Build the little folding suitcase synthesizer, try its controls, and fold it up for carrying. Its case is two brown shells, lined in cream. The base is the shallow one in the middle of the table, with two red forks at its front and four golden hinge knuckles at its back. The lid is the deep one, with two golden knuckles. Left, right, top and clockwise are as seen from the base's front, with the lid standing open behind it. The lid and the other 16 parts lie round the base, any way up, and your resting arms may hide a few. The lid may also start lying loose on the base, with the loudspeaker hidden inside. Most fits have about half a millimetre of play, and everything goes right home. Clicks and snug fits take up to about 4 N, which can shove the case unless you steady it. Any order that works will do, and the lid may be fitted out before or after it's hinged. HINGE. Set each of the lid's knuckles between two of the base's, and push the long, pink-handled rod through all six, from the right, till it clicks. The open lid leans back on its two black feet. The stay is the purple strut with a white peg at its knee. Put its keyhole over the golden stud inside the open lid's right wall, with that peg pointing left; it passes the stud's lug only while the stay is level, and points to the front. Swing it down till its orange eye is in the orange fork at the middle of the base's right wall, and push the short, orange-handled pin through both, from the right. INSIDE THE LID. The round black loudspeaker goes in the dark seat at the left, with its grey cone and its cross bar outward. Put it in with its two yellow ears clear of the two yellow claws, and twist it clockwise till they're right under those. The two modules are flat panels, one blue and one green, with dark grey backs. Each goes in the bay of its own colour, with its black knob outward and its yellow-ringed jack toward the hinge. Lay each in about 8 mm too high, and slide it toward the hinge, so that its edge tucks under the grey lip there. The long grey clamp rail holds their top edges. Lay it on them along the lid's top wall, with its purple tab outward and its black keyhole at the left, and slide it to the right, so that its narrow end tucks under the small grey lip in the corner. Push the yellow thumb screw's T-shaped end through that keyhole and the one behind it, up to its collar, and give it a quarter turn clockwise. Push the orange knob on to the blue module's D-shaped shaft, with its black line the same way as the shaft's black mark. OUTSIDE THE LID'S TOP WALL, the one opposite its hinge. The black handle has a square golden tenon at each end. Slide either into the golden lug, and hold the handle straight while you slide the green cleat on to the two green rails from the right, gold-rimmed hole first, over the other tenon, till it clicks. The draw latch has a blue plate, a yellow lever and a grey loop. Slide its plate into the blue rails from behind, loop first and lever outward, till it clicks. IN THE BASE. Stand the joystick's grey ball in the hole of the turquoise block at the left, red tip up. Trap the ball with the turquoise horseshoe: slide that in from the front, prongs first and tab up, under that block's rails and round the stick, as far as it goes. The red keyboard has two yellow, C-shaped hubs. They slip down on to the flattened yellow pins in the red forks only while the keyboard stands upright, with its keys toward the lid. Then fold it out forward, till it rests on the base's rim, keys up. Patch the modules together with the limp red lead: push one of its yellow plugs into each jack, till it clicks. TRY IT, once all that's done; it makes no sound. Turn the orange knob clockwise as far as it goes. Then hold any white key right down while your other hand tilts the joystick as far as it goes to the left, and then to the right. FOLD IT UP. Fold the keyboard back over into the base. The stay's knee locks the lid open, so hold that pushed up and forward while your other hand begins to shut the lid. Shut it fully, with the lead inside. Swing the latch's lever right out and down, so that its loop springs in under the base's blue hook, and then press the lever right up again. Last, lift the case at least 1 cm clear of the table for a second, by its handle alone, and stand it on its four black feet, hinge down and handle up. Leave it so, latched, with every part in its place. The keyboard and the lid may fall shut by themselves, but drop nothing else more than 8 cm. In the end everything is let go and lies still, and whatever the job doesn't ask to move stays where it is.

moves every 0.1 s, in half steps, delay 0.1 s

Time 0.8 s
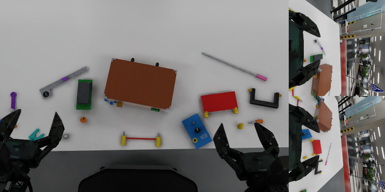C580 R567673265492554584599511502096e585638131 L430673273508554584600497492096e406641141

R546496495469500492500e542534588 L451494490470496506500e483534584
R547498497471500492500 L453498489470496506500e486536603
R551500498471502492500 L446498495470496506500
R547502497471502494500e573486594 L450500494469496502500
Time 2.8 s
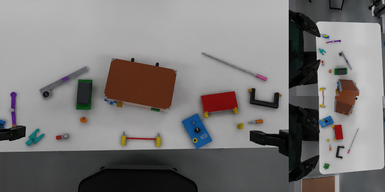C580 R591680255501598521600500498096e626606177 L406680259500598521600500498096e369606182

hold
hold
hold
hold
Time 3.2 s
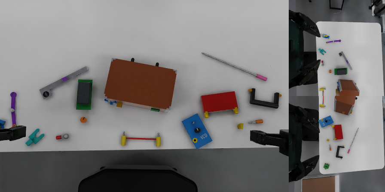C580 R592680255501598521600500498096e626606177 L406680259500598521600500498096e369606183

R469500500 L529500500
R439500500 L559500499
R423500499 L576500495
R449500500 L551500498
R445500501e497502524 L555500499e504506519
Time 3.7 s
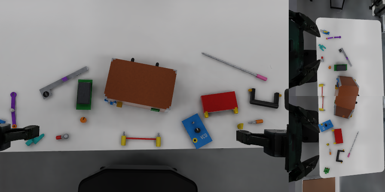C580 R582680255501598521600499498096e625608181 L415680259500598520600501499096e370607186

R436500504e492510531 L565498501e509514524
R425500499 L576498495
R447500500 L556500497
R445500501e491512527 L557500499
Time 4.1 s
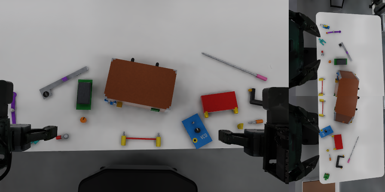C580 R570680255502598521600499498096e623612186 L427680258500598520600501499096e372612191

R436500504e485516536 L565498501e516520532
R423500499 L584500496e521520539
R445500497 L551498498
R445498499 L555498499
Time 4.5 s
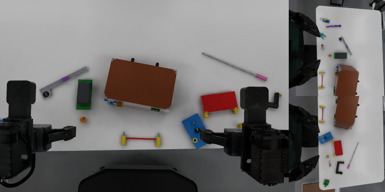C580 R557681255501598521600499498096e619617193 L441680258500598520600500498096e377617198

R436498502e484498548 L565498501
R427500500e484486558 L576498497
R453500501 L549498498
R459500500 L541498498
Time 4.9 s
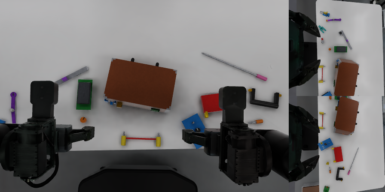C580 R546680256501598521600500498096e616617200 L451680258500598520600500499096e380618204

R461500502 L541498498
R463498501e489484537 L539498498
R471498500 L531498500
R476500499 L527498499
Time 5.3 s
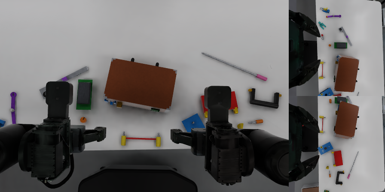C580 R539680256501598521600500498096e613616206 L458680258500598520600500499096e382616210

R480500500 L523498498
R484500501e496482522 L519498498
R484500501e498480522 L516498499
R486500499 L518498500e504482519
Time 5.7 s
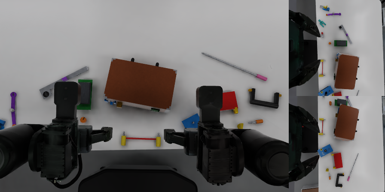C580 R535680256501598521600499498096e612615210 L462680258500598520600500499096e384615215

R484500499 L518498500e504478521
R490500500 L513498498
R496500501e502480513 L507498497
Re504478511 L504498499
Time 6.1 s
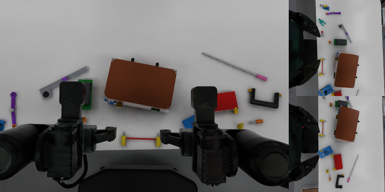C580 R532680256500598521600500498096e611614212 L464680258500598521600500499096e385613217

R504500501 L504498499
L504500499
L504500499
hold
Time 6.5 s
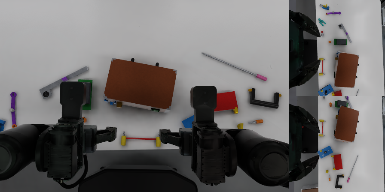C580 R533680256501598521600500498096e612612212 L464680258500598521600500498096e384612217

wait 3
R513502509513502507491 L475488513513504498500
R527506518526504515491 L452478527523510496500
R527506507516504509492 L451482521518508500500
R527506505518502510492 L453482521519508498500
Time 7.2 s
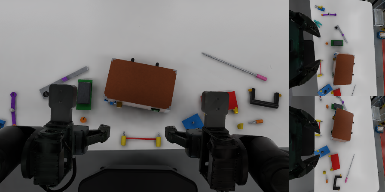C580 R536681259495595532600506497089e617609206 L459678261503595530600499494096e380608212

R529506520529502516495 L448476528525512495500
R530510504517504507500 L451482521516506499500
R526512501517500507500 L454482517516506499500
R529508516528498514500 L448476526525510497500
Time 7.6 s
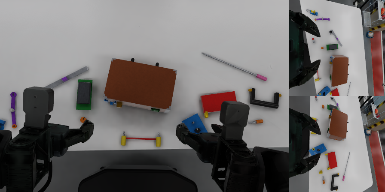C580 R540681263488587548599515498084e623604195 L451674266509590544599497486096e372601202

R532514502515500507500 L452484517516506499500
R530514502515498505487 L454484515516506499500
R531508518529496508487 L448476526525510497500
R532516502518500503489 L452484517516504499500
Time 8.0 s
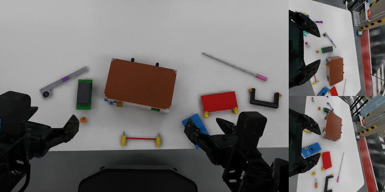C580 R546681268479573565597523505075e627599185 L441668273516579559597497477096e367591189

R535520501516496503495 L455488513516506499500
R539512520529490506500 L450478525525512497500
R539520508518496500500 L448488514515504499500
R540524506517494497490 L475502501
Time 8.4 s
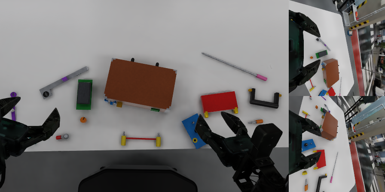C580 R551683270474562574596525512071e628596180 L434664277521571568596499472096e366583179

R543512521529488500490 L492504500
R561524522530486494489 L494502501
R561526522528482491493 L494502501
R558524526525478487484 L496502501
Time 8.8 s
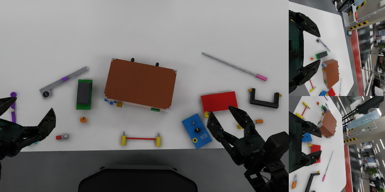C580 R560684275465544583594518530059e628598179 L433664277521570568596499472096e366582177

R560524526523478484486 L494502501
R561520530522478482489 L496500499
R562522528517476477500
R561518532511474474486
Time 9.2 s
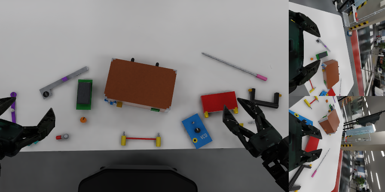C580 R570688280456537582589504546046e627600180 L432664277521571568596499472096e366582177

R560512536509474473487
R560512538505476473490
R558514536500476469500
R556510538496478471494
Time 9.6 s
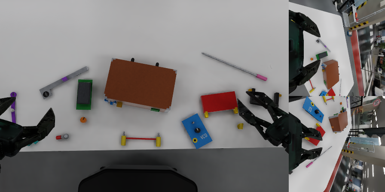C580 R581691285447543573576486563033e627601182 L432664277520571568596499472096e366582177

R556506538491480472495
R552506537487482471500
R551504539485482471500
R546502538481484474500
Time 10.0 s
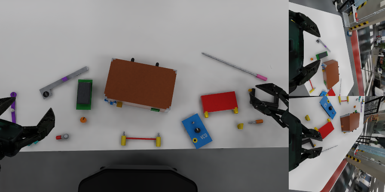C580 R592695291448563557559477578029e626600187 L432664277520571568596499472096e366582177

R548502538478488475500
R544502537478488477500
R542502535476490479500
R525498527486496487500
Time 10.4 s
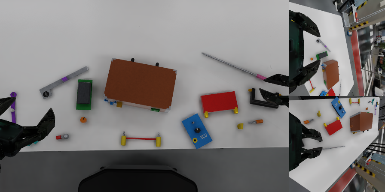C580 R600697295454579541548483586029e624601194 L432664277520571568596499472096e366582177

R521496527488498489500e484516529
R528506514480496488500e480520537
R522502523484498491500
R515500517491500492500
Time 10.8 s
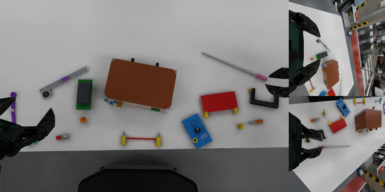C580 R606698298461588527543491590029e620604202 L432664277520571568596499472096e366582177

R512500513493500495500
R513504507489500494500
R514504511489500492500
R512502513489498494500
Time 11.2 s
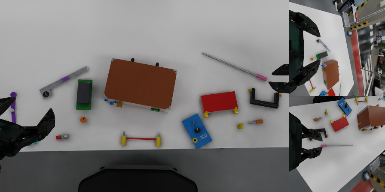C580 R608698300465591522543495590029e618605207 L432664277520571568596499472096e366582177

R512504511489498494500
R514504511491500494500
R509502506495500497500
R505500505
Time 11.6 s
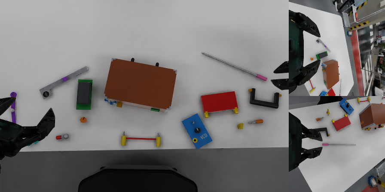C580 R610699301468594515541500591029e614606213 L432664277520571568596499472096e366582177

hold
hold
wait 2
R496522501
R491538502500500502500
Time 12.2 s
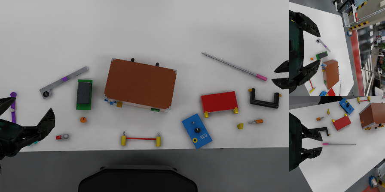C580 R611699302468594515542500591029e613606214 L432664277520571568596499472096e366582177

R492538500
R496530499500500502495
R496526501500500502495
R496524501
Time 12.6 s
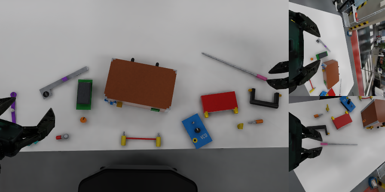C580 R609705302467593514541501591026e610609217 L432664277520571568596499472096e366582177

R496518501
R498514500
R498514500
R498516500
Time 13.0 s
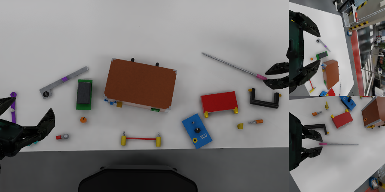C580 R608709303466593514541501591024e607612218 L432664277520571568596499472096e366582177

R496518501
R498514500
R498506500500500500476
R502502498500500500476
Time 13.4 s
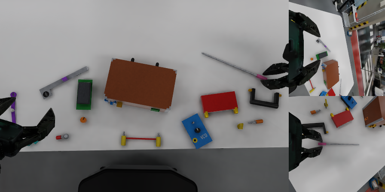C580 R608711303466593515541501591017e606613219 L432664277520571568596499472096e366582177

R501504496500500500484
R501504496500500500490
R501504496500500500490
R501504496498500500490
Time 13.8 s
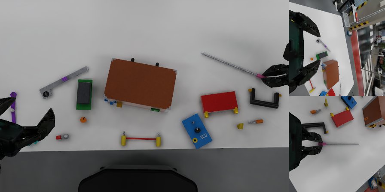C580 R608710303466593515541501591011e606613219 L432664277520571568596499472096e366582177

R501504496
R501504496
R501504496
R501504496
R501504496
R501504496
R500504498
R500504498
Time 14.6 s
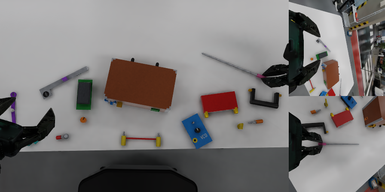C580 R608710303466593514541501591011e606612219 L432664277520571568596499472096e366583178

R500484498 L515522517504512501482
R500464500 L530542532508522502482
R501458504 L529546528504520501485
R491452502504498501490 L529546530504520501475
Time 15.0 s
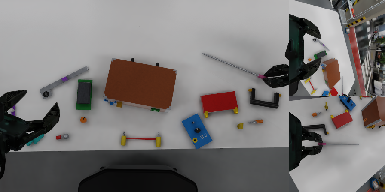C580 R608706303467593513541502591011e609610217 L437670281528568568592501461079e366587183

R480446496504494501490 L531550537505524503481
R482450498502494500490 L527546528504520503486
R463484493502488502490 L525544527504520501475
R445512481504482503490 L528546534506524501479
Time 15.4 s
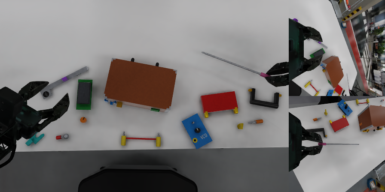C580 R603699302466593513537501593011e613607214 L443678288538565566584505446057e368595190

R442522474502482502490 L526546532506520501484
R444524473500482502490 L528546532506520501461
R442524474502480500490 L532548535505522503466
R444522475502482500490 L526544534505520503475
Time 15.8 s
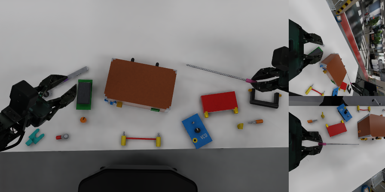C580 R591704296463593509524500597011e614608212 L449687295548563562574509433016e371603197

R468510486502490502490 L530544534506522501484
R493502496 L531550539508524502491
R504498501 L526544534506520501500
R504498503 L526544534506520501500
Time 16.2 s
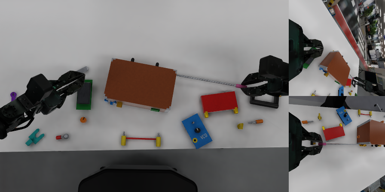C580 R587706294462592508519500598011e614608211 L456696301557560556562513423000e377612204

R504496503 L529546540507524504500
R502496502 L526540536505520503500e541548530
R502496502 L528536534506518501500e544544527
L533534531506516499500
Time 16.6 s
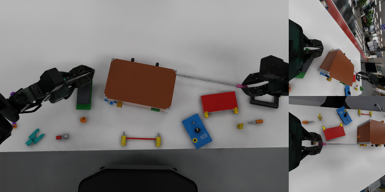C580 R588706294462592508519499598011e614608211 L462703308565558549548518414000e385619211

L530534524504514501500
L515520515502508502500
L517508507
L524500501
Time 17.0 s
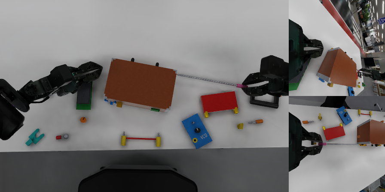C580 R588706294462592508519499598011e614608211 L466708311567558546543520412000e391624215

L529500498
L525498499
L518500500
L518500500
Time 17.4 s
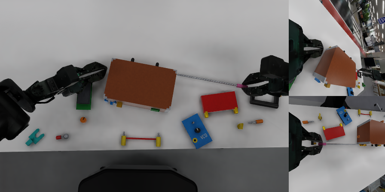C580 R588706294462592508519499598011e614608211 L470708311567558546543520412000e392625216

L519500498
L519498498
L515498499
L510498500
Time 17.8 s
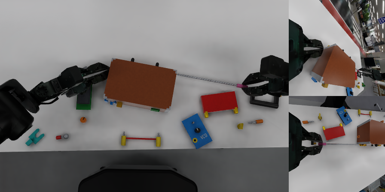C580 R588706294462592508519499598011e614608211 L473708310567558546543520412000e392625216

L506500501
L504500501
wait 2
R493500503
R489500506498500502490
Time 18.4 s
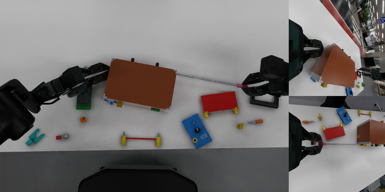C580 R588706294462592508519499598011e614608211 L474708310567558546542520412000e392625216

R489500504
R495500503
hold
hold
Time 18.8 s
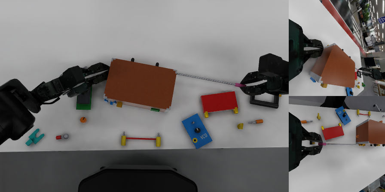C580 R586705295461592507519500598011e613609212 L474708310567558546542520412000e392625216

hold
R498504500
R498508502
R498506502
R498504500
R492504500
R485504501
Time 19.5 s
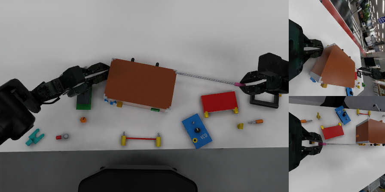C580 R586706296461592507520500598011e613609212 L474708310567558546542520412000e393625216

R482502500
R482500500
R484500501
R483500503
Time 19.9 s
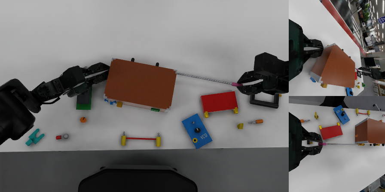C580 R583706296462592507520500598011e613609213 L474708310567558546542520412000e393625216

R483498503
R484498501
R483498503
R481498502
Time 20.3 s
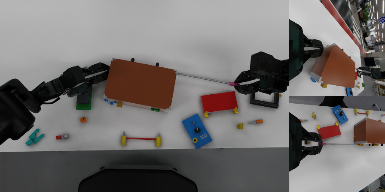C580 R581706296462592507520500598011e612609213 L474708310567558546542520412000e393625216

R483498503
R483500503
R483502505
R483502505
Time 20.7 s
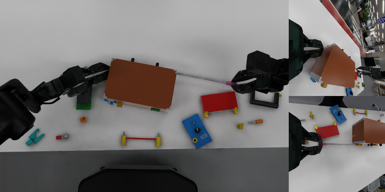C580 R578705297461592507519501598011e612609214 L474708310567558546542520412000e393625216

R483502503
R484502501
R484502501
R484500501
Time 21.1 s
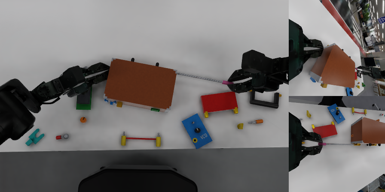C580 R575706297462592507520500598011e611610215 L474708310567558546542520412000e393625216

R484500501
R484500501
R483500503
R483500503
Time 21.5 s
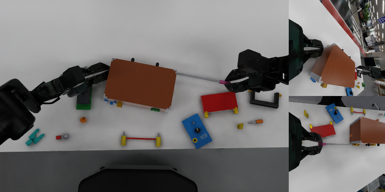C580 R572705298462592507520500598011e610610215 L474708310567558546542520412000e393625216

R483500503
R483502503
R483502503
R485500503
